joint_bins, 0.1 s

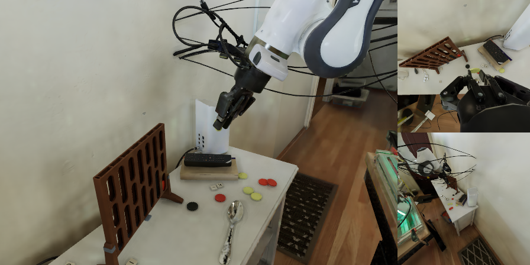R joints -66 9 53 -159 -22 191 -151, 488 -26 249, 45 10 -89, -29 -92 -25, 30. Camera 327 560 507, 32 -85 -42, -93 -36 0

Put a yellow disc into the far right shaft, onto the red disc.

160 129 100 130 134 133 122 1
